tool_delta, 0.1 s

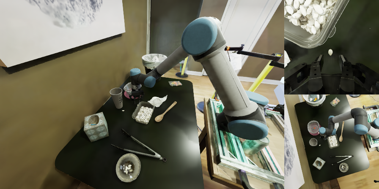R -57 604 686, 0 100 0, -99 0 -17, 36. Camera 643, -1 61 79, 100 2 0

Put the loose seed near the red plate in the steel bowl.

R507497517500499500499
